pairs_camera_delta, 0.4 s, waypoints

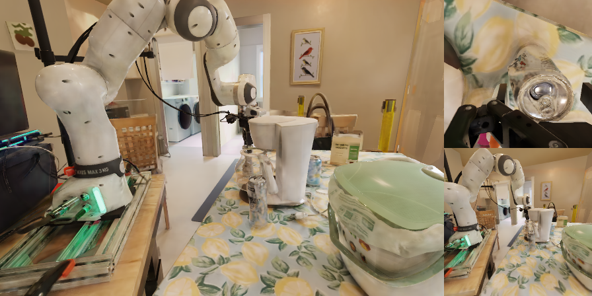R 124 9 1053, 5 96 27, -5 -26 96, 82. Camera 426, -5 -96 -27

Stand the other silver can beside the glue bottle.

position x=-9 y=-53 z=-24 rotation rx=+0.0 ry=-0.6 rz=-0.1 grip=-1
